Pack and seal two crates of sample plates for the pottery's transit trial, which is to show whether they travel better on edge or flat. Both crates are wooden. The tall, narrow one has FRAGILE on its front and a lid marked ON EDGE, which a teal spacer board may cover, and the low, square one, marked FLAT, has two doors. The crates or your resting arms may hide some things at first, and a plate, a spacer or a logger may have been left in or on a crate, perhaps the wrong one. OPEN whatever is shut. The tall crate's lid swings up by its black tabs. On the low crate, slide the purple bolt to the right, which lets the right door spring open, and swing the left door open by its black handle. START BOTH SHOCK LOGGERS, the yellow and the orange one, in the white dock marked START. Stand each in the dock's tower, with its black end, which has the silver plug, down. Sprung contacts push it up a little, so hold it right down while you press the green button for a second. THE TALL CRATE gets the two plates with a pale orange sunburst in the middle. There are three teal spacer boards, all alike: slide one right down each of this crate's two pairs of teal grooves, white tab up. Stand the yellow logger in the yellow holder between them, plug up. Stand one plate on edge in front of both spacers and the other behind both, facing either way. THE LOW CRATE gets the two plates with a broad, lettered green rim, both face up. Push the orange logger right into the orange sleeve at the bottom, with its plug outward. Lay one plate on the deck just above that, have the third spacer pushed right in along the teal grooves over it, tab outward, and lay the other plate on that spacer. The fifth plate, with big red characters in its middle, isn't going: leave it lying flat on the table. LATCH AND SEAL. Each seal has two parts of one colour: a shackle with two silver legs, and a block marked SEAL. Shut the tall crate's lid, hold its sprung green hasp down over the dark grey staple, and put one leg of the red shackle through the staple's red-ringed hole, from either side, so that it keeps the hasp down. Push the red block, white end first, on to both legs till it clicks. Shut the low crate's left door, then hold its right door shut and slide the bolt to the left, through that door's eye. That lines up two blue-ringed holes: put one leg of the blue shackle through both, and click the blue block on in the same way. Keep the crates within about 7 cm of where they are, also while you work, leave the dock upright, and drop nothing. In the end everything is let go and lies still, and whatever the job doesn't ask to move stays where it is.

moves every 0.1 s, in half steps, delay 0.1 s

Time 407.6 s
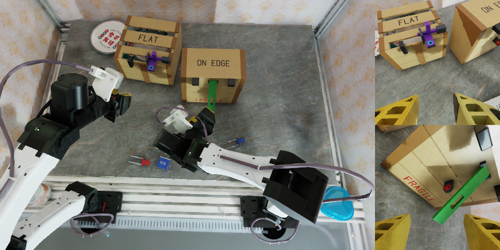C571 R512679321527541587561423517058 L453649327537562569588501452037

R560506466480538537495
R561502469480538537495
R560500471482538538500
R561498469482536538500
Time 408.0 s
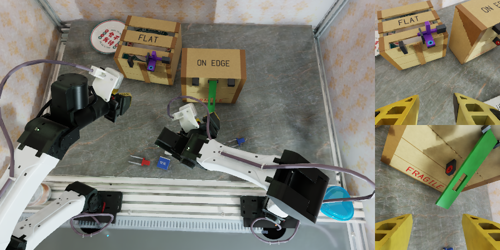C571 R515682318531554579579439511054 L453649327537562569588501452037

R566504465482536534500
R569512462480538530500
R573518460478538529495
R574522458476538528495
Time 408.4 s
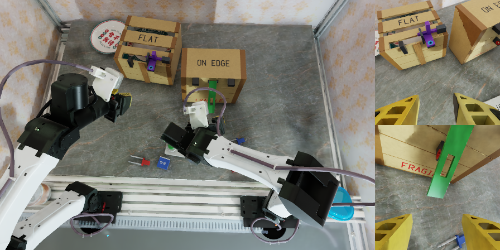C571 R520682317530564571591459499053 L453649327537562569588501452037

R572520457478536529495
R571520456477536526500
R568520457477536526500
R568522457476536528500
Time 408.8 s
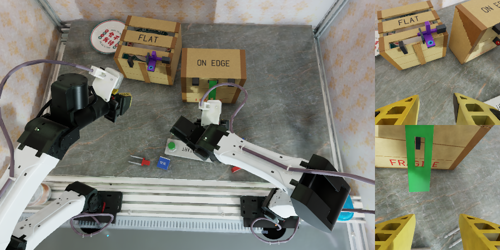C571 R524684315527573563596478484048 L453649327537562569588501452037

R566524456476536528500
R563522456475536529500
R555522459477536531500
R553524459477536531500
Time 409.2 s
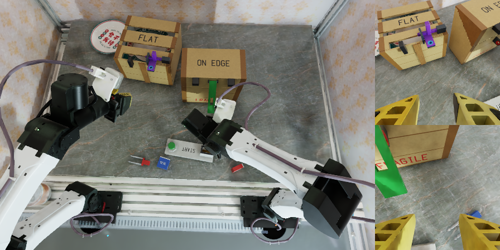C571 R530685315523581554595495468048 L453649327537562569588501452037

R550524460474536531500
R550524460474536531500
R549524457473536530500
R549526450471536529500
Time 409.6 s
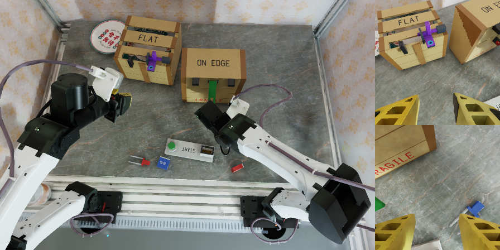C571 R535687314517588545587509451048 L453649327537562569588501452037

R550526444467536527500
R551528438466536526500
R548526436464536525500
R546526435461536526500
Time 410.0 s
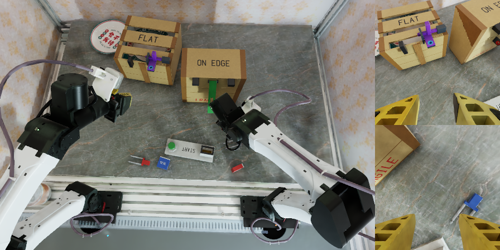C571 R539689314510593536573518434048 L453649327537562569588501452037

R541530436458538524500
R539534435455538524500
R534528439456538523500
R531524441456538523500
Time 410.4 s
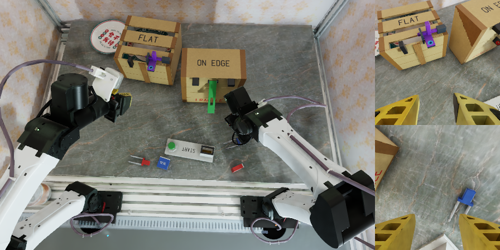C571 R544691313502597525556520420048 L453649327537562569588501452037

R528522442454536519500
R525518443456532518500
R520510447461526514500
R516510447469518509500
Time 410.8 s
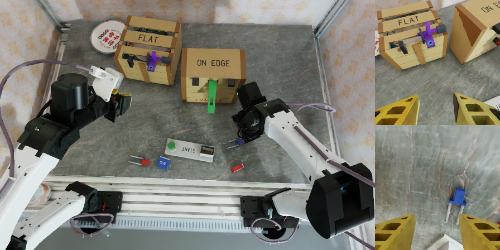C571 R549695312497599514539514409048 L453649327537562569588501452037

R512510449472510504500
R513514452475506503500
R517518452474506501500
R516516454477506500500
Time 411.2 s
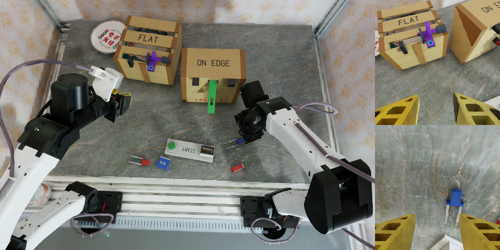C571 R550696311495599510534511407048 L453649327537562569588501452037

R512512453478504501500
R510508452478502501500
R510508452480502502500
R510508452480502502500
R510508452480502502500
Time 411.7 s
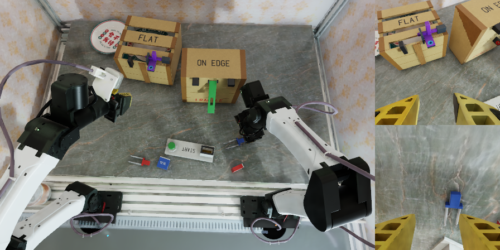C571 R550697311495599509533510406048 L453649327537562569588501452037

R510508452479502499500
R508508456482500499500
R507504465485500498500
R506502475491500499500
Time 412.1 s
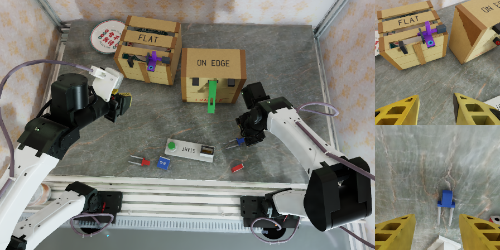C571 R551698308495600503532505405048 L453649327537562569588501452037

R504498489
R503498495
R502496501
R501496503
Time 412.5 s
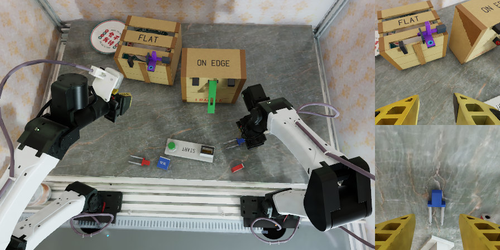C571 R552698305495600499532501405048 L453649327537562569588501452037

R500496504
R500496504
R500496504
R499498502
hold
